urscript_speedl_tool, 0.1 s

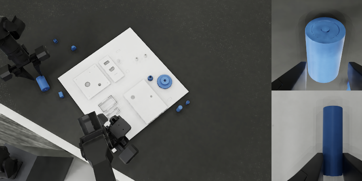R -58 852 93, 31 90 31, 71 0 -71, 11. L -395 838 317, 26 90 -36, 86 -4 51, 30. Camera 897, -1 96 29, 100 1 0

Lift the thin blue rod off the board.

speedl(in_tool([0.006, -0.030, 0.002, 0.10, -0.01, -0.22]), a=5) # right
rq_move(239) # right
speedl(in_tool([0.000, 0.000, 0.000, 0.00, 0.00, 0.00]), a=5) # left
rq_move(166) # left
